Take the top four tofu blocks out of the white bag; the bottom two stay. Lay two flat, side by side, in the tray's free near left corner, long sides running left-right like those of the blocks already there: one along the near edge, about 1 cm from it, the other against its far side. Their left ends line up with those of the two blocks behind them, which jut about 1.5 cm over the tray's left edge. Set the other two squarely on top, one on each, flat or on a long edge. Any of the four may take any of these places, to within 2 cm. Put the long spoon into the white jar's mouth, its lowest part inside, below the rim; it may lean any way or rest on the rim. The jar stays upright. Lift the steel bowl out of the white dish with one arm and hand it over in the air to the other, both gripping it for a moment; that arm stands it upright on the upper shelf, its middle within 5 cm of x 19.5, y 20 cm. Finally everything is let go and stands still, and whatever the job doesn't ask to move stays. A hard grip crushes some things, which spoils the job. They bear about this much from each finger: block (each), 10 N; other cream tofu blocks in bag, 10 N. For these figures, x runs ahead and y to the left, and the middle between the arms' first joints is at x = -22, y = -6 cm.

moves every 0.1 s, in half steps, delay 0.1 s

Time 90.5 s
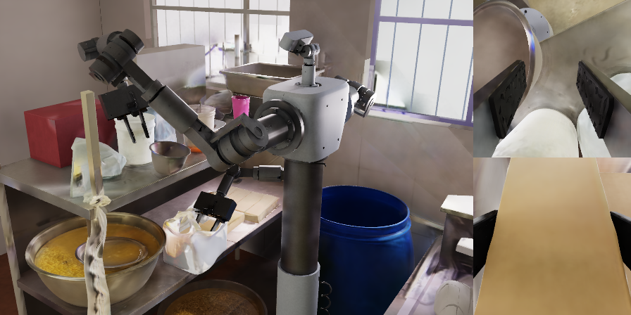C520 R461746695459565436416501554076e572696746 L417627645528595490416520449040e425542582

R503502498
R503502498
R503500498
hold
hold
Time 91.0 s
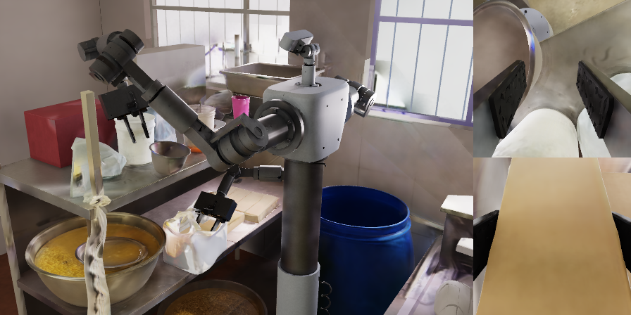C520 R461746695459565436416500554075e572696746 L417627645528595490416520449040e425542582

hold
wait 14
R498500501500498500507
R497500502500498500507
hold
hold
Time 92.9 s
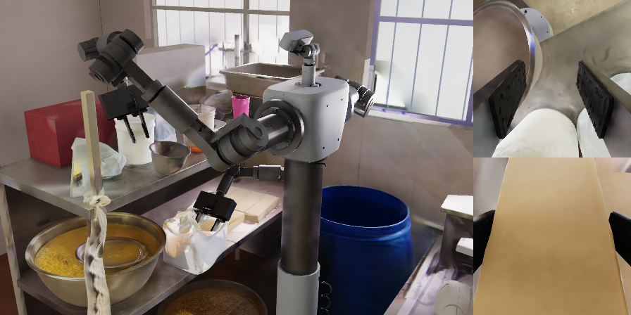C520 R461746696459565436416500554082e571696746 L417627645528595490416520449040e425542582

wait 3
R500500500500502500495
R502500499500502500495
R502502499500502500495
R500500500500502500495
hold
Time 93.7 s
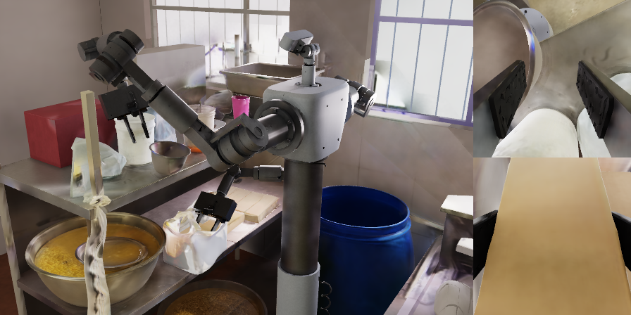C520 R461747695459565436416500554075e572696746 L417627645528595490416520449040e425542582

hold
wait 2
R500496500
R500494500
R500492500
R502490499
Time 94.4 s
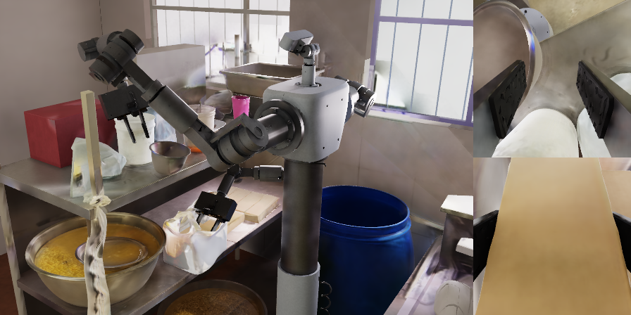C520 R461747696459566437416500555075e572697746 L417627645528595490416520449040e425542582

R502492499
hold
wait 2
R499494498
R497490500
R497486502
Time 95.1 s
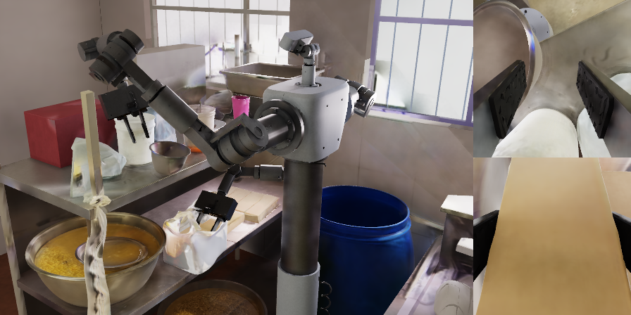C520 R462745696459566437416500555075e573697746 L417627645528595490416520449040e425542582

R496482505
R493476507495500504500
R491470509492500506500
R493462507490500507500
R494456505489500508500
